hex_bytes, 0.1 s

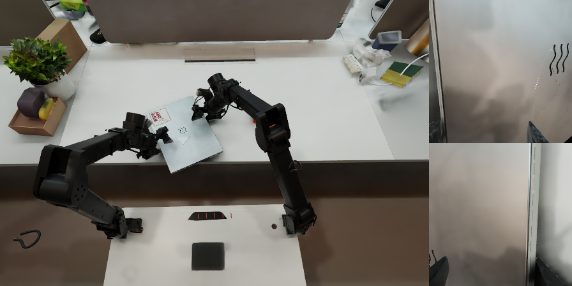R -65 840 567, -59 81 -1, 76 56 33, 64. L -199 831 430, 48 83 29, 74 -56 38, 63. Camera 871, 0 88 47, 100 0 0

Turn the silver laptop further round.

8577DB8228858587314C37D481C81B82B8BA7244D9
